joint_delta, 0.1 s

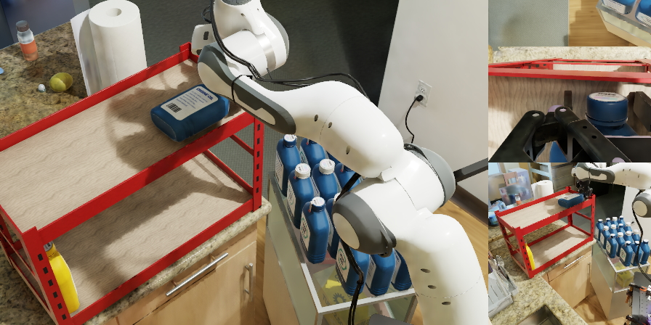R joints -24 30 -15 -62 1 108 -96, 627 -452 370, 16 -27 -95, -84 47 -28, 64. Camera 198 617 1315, 24 -65 -72, -94 -35 0

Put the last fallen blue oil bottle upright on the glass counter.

R499501501504502493499460
